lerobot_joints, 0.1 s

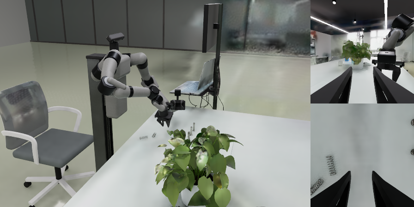R joints -43 59 -62 -125 8 47 -46, 375 -108 90, 5 31 -95, 100 -8 3, 34. L joints -3 45 -38 -98 53 -44 -54, 413 39 185, 26 -87 43, -96 -29 0, 34. Camera 851 -1664 828, -31 89 -34, 94 33 0
{"right_j1.pos": -43.0, "right_j2.pos": 59.0, "right_j3.pos": -61.8, "right_j4.pos": -125.4, "right_j5.pos": 7.8, "right_j6.pos": 47.0, "right_j7.pos": -46.0, "right_grip.pos": 38, "left_j1.pos": -3.2, "left_j2.pos": 45.3, "left_j3.pos": -38.0, "left_j4.pos": -97.8, "left_j5.pos": 52.9, "left_j6.pos": -44.1, "left_j7.pos": -53.8, "left_grip.pos": 38}

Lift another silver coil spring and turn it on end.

{"right_j1.pos": -47.5, "right_j2.pos": 59.0, "right_j3.pos": -68.8, "right_j4.pos": -129.7, "right_j5.pos": 2.7, "right_j6.pos": 53.4, "right_j7.pos": -48.0, "right_grip.pos": 38, "left_j1.pos": -3.2, "left_j2.pos": 45.3, "left_j3.pos": -38.0, "left_j4.pos": -97.8, "left_j5.pos": 52.9, "left_j6.pos": -44.1, "left_j7.pos": -53.8, "left_grip.pos": 37}
